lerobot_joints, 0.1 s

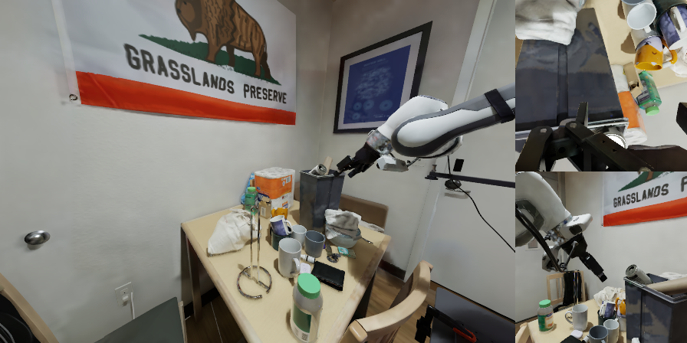R joints -7 -28 -5 -148 3 159 2, 526 -104 381, 62 -6 -78, 26 96 13, 88. Camera 259 574 533, 77 -60 -21, -62 -79 1
{"j1.pos": -6.6, "j2.pos": -27.9, "j3.pos": -4.9, "j4.pos": -147.7, "j5.pos": 3.1, "j6.pos": 158.5, "j7.pos": 1.9, "grip.pos": 100}

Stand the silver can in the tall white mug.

{"j1.pos": -11.6, "j2.pos": -22.6, "j3.pos": -0.7, "j4.pos": -143.8, "j5.pos": -0.2, "j6.pos": 166.2, "j7.pos": 8.1, "grip.pos": 100}
